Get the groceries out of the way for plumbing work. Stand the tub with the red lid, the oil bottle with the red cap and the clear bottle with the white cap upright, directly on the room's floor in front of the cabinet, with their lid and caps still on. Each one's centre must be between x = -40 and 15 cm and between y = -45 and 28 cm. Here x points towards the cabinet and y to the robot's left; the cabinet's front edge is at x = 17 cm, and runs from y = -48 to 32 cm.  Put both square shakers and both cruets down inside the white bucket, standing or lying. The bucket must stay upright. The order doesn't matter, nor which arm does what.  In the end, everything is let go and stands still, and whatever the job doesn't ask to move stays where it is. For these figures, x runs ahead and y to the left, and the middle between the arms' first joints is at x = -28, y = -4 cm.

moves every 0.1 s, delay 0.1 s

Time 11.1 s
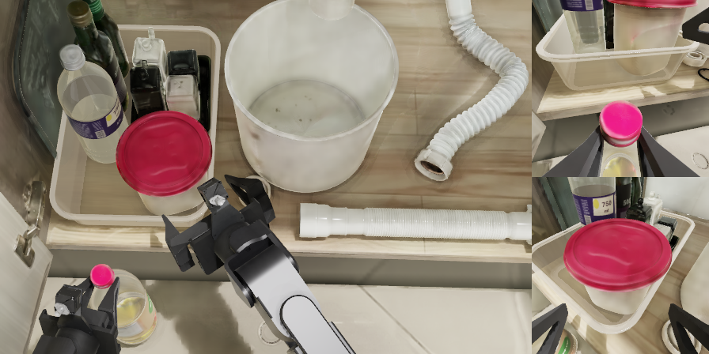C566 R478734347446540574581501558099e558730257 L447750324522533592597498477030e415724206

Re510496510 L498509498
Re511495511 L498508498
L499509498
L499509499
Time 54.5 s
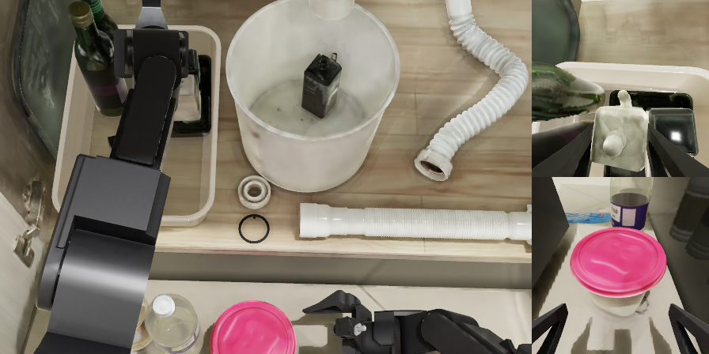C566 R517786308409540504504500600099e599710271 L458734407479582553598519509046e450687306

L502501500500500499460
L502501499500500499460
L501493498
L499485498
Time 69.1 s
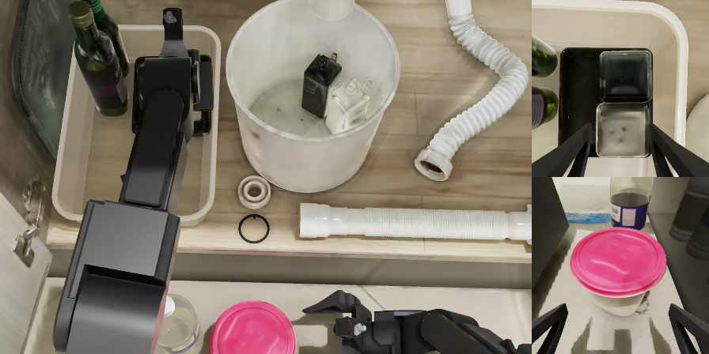C566 R517786308409540504504500600099e599710271 L471742395497589545600501504054e452701298

L501505500500501499460
L502503499499501499460
L501501499500500499460e496498501
L501501500500500499460
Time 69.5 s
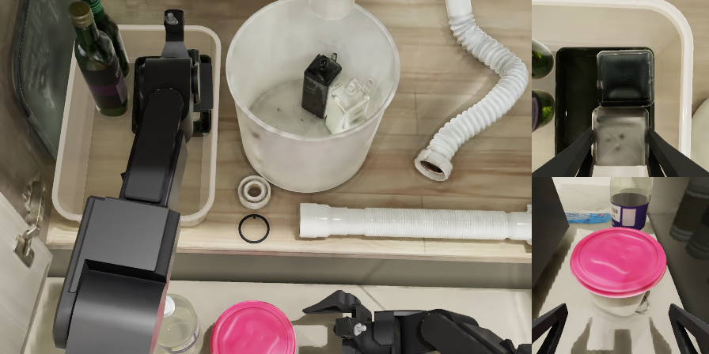C566 R517786308409540504504500600099e599710271 L471743395499590544600500503042e452700298

L497501499500500501460
L494489498501500501490
L494477496502501501490
L494455495508506501490
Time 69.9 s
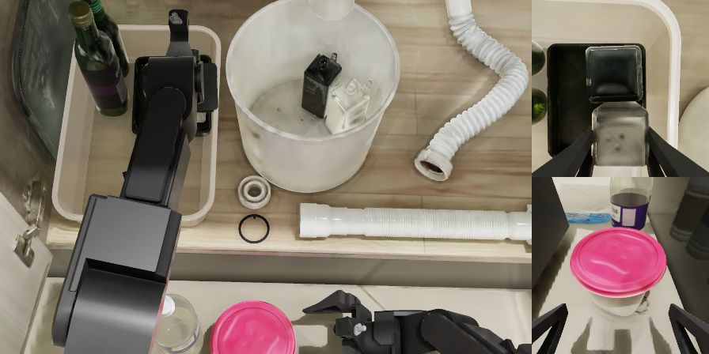C566 R517786308409540504504500600099e599710271 L473741394500590543600499502042e451700298

L496444491511511502490
L497444489515514502490
L500446489516515502490
L504452487514516501490
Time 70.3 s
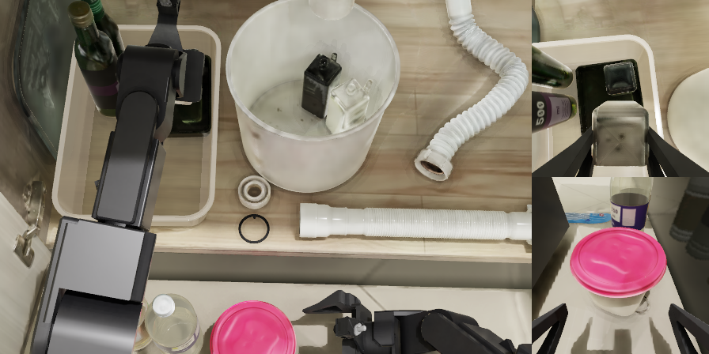C566 R517786308409540504504500600099e599710271 L470723391505584554599503487042e444704294

L507457486513517501490
L509460487513516501490
L511462487512516501490
L516465489511517501490e479493498
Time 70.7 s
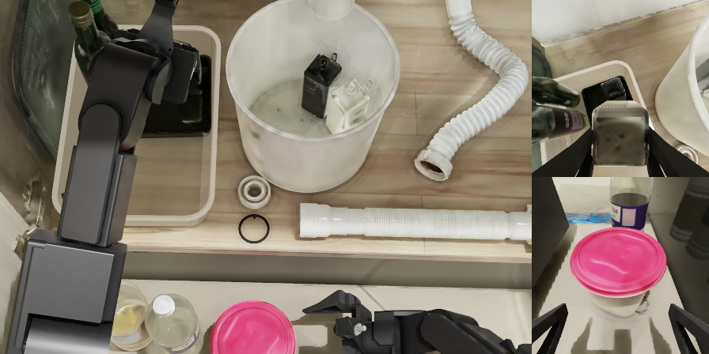C566 R517786308409540504504500600099e599710271 L472707387517575564594508466042e436706291

L518466490510518501490e480489502
L520469492509518503490
L524464496510518501490
L523471497508514500490
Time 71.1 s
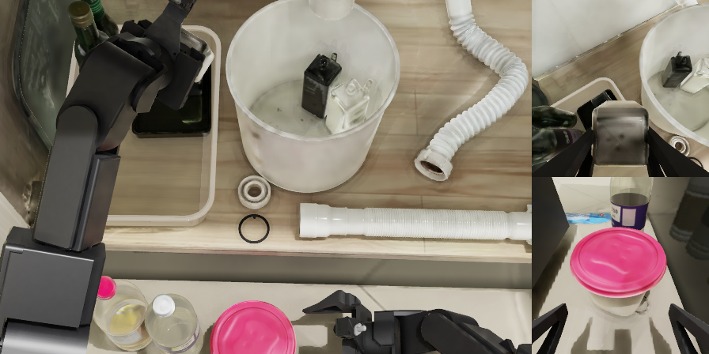C566 R517786308409540504504500600099e599710271 L479697383532568566582514445042e431703291

L515484497505509501490
L511493497502507501490
L510493498502506500490
L509491499502505500490e492490505
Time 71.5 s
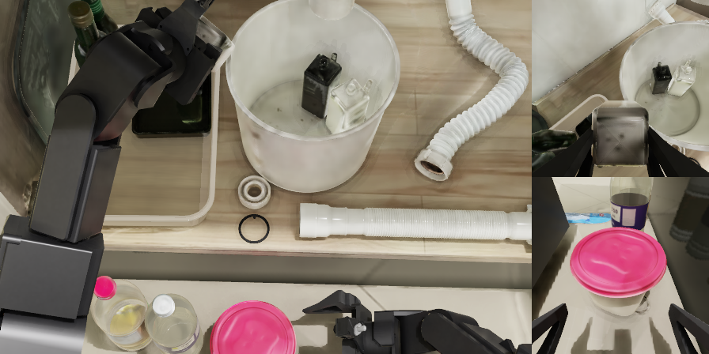C566 R517786308409540504504500600099e599710271 L485691382540564565575518436042e430700293

L509494498501505500490e491490504
L507496498501505501490
L507496499501504500490
L504498499
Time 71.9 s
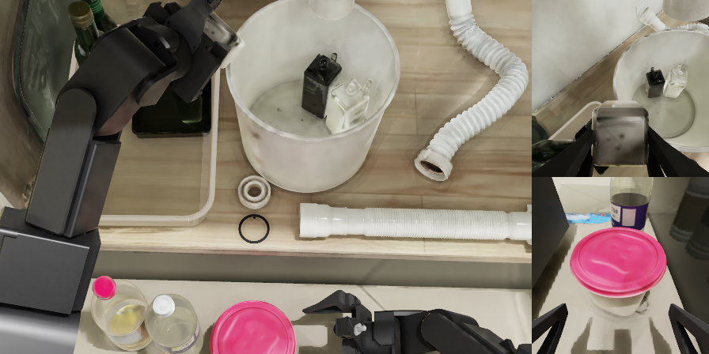C566 R517786308409540504504500600099e599710271 L487689382543563564571520432042e429698294

L503498499
L502499499
L502498499
L502499499
L502499499
hold
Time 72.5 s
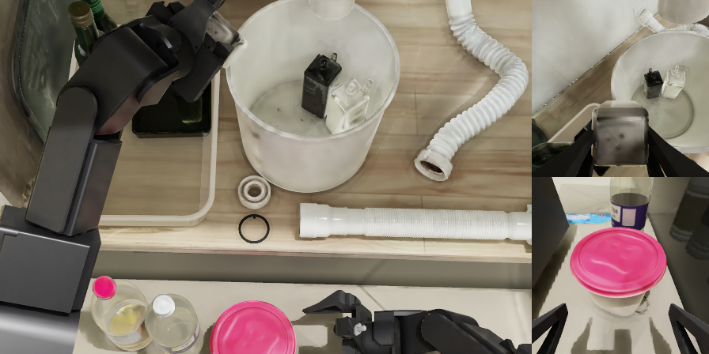C566 R517786308409540504504500600099e599710271 L488689382544563564570520432042e428697294

hold
hold
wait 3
L507499499501504501490
L514499499501508502490
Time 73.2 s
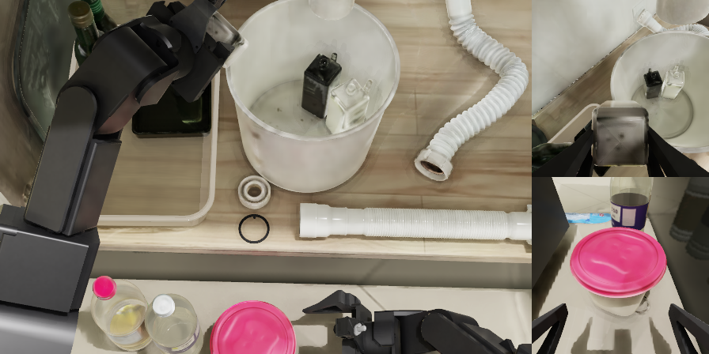C566 R517786308409540504504500600099e599710271 L489689382545562564569521431042e428697295

L525502498501513503490
L533506498501517504490
L536515498499517505490
L538520498497516505490
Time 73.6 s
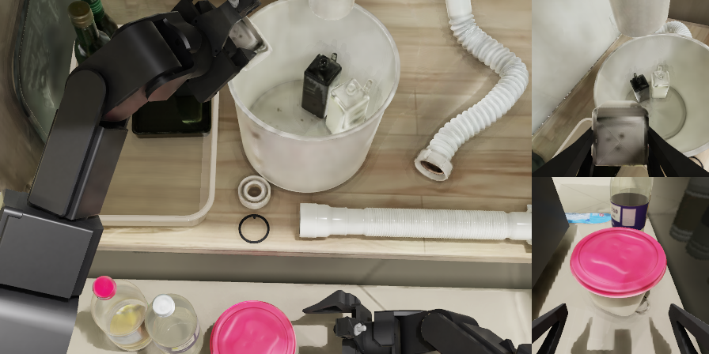C566 R517786308409540504504500600099e599710271 L497690381554563556553526419042e429692298

L530518498497512504490
L526521500496510505490
L527525501495510507490
L528524501495509507490
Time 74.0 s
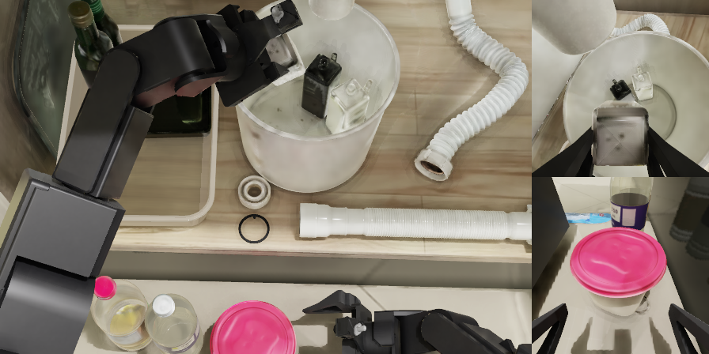C566 R517786308409540504504500600099e599710271 L508697380558569543535526410041e434688303

L528528500493507507490
L524532502491505509490
L522533503490504509490
L520534501488498509490
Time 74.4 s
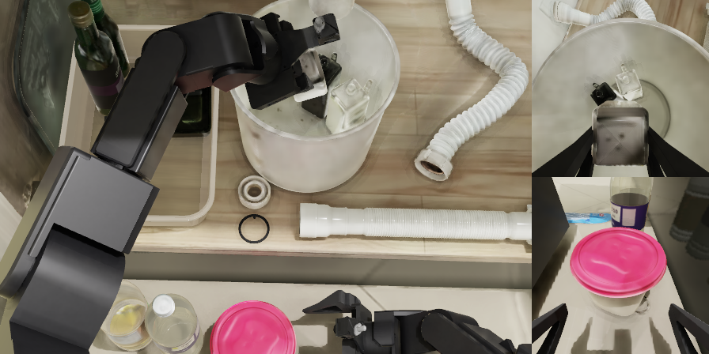C566 R517786308409540504504500600099e599710271 L517707380554578531524521405041e443682308

L517538500486492509490
L512528498490494505490
L509524497491492504490
L505522498491487504490
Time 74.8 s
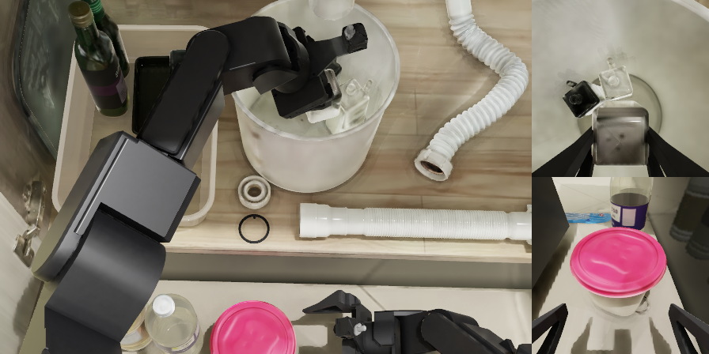C566 R517786308409540504504500600099e599710271 L522718380544587523530509405041e453679310

L507525495489485503490
L511525492490485501490
L510529490490484500490
L506531490490483501490
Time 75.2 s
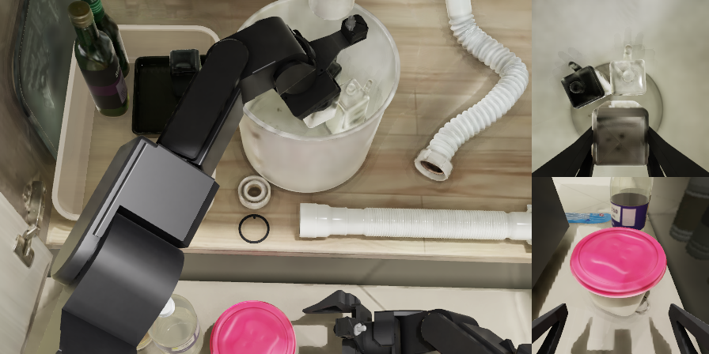C566 R517786308409540504504500600099e599710271 L521724382534591522552502414041e458681309

L507529490491484500490
L509528491492486500490
L509527492494490500490e511504498
L508526493495493500490e510500500
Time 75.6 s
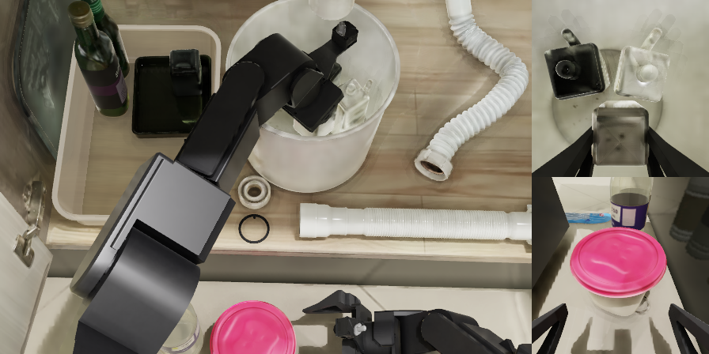C566 R517786308409540504504500600099e599710271 L521733381529593520571494429041e461685307

L505523494497497502490
L505521495497498501490
L507514495498500501517
L508507495499501501517
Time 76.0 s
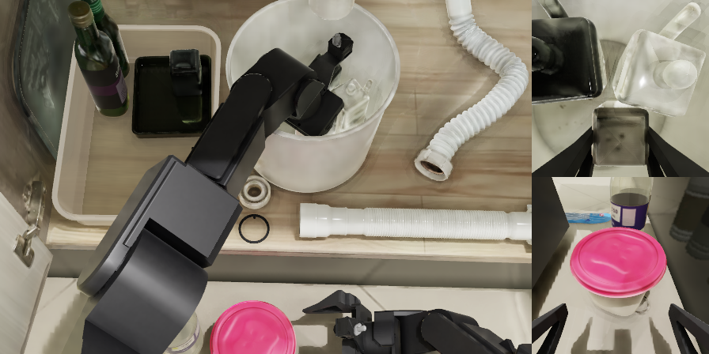C566 R517786308409540504504500600099e599710271 L522740380528594519575491434042e463685307

L507503496500501501516
L506504495
L506504495
L506504495
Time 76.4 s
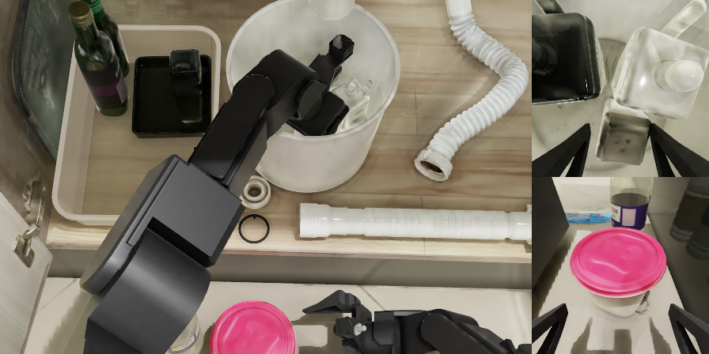C566 R517786308409540504504500600099e599710271 L522741380527594519575491434057e464684307

L506503495
L505491497501503500500
L503480498502506499500
L507472503506511498500
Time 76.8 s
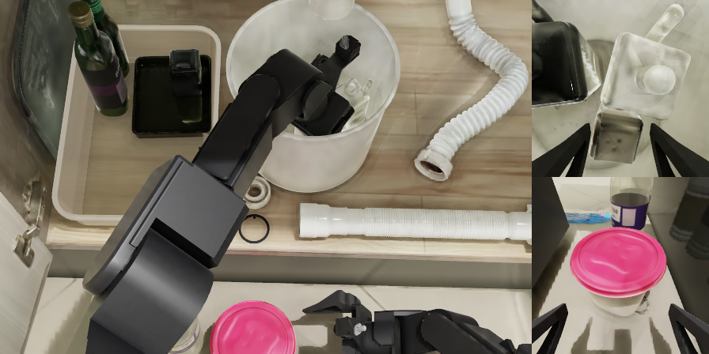C566 R517786308409540504504500600099e599710271 L524738379527594518573492432057e464684308

L505472507508514497500
L504475509509515497500
L504472512511515497500
L501475510512513498500
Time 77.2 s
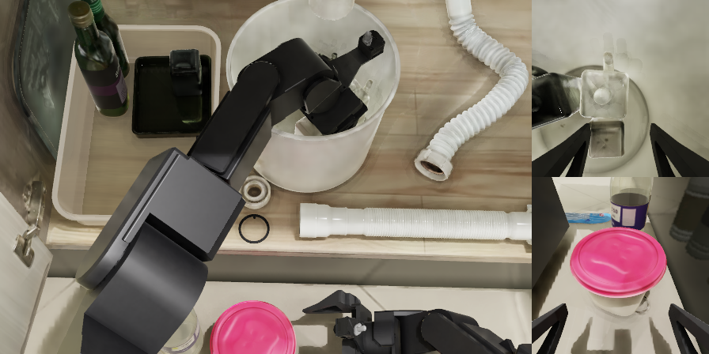C566 R517786308409540504504500600099e599710271 L530730379536591521555497417057e463682309

L498478507512512498500
L489474504514510496500e471499500
L485467503515508494500e462504497
L473461497517502493500
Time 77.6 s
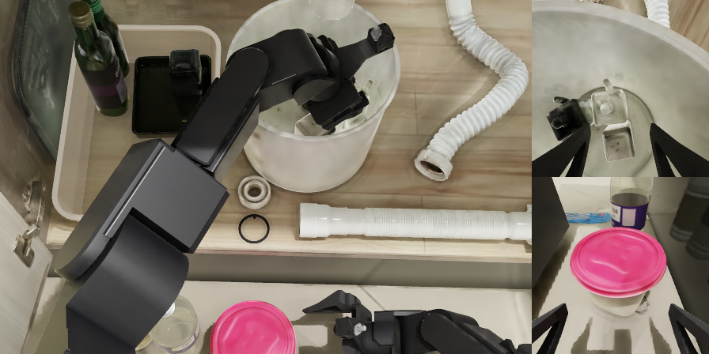C566 R517786308409540504504500600099e599710271 L530720381546584529541509409057e457680309

L467461492516496492500
L466468487513492491500
L465468490510487492500
L470470491508485492500
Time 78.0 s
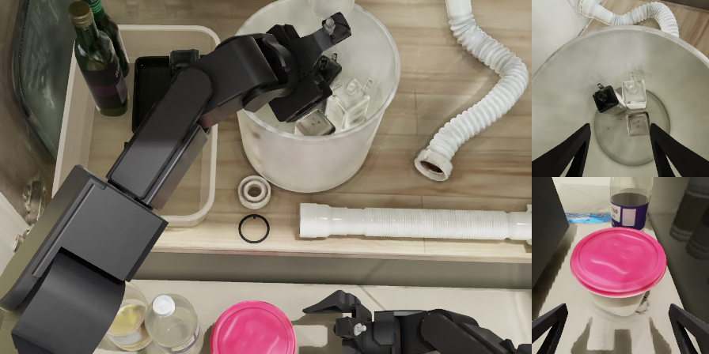C566 R517786308409540504504500600099e599710271 L518706380550572548551521416057e440688304

L472475492507485493500
L482488494503492496500
L491496496
L496499499
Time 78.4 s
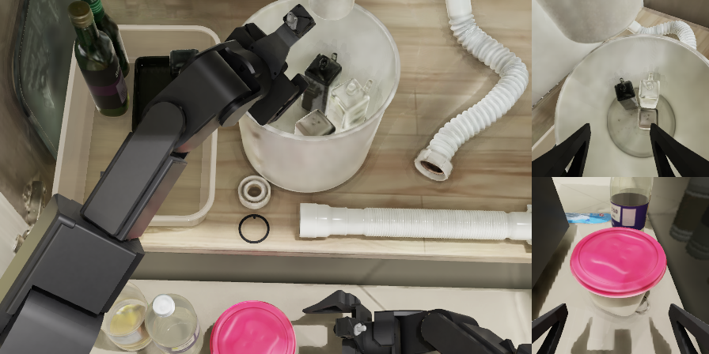C566 R517786308409540504504500600099e599710271 L510699379546565560565522427057e434695299

L495499500
L495500500
L495500500
L496500500
L497501500
L499501499
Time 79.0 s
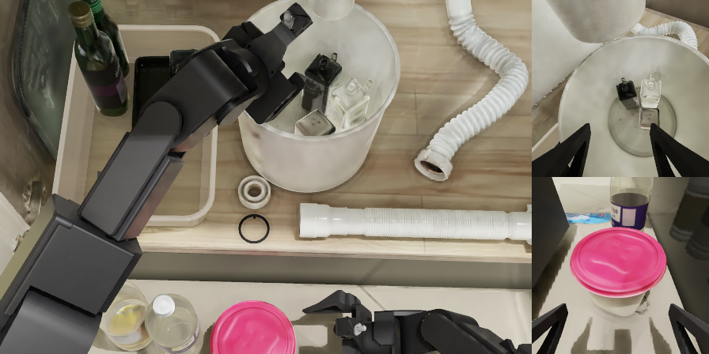C566 R517786308409540504504500600099e599710271 L509698379546565561565522427057e434695299

hold
hold
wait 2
L491500508500495498500e500501499
L467501527500483494500e498503497
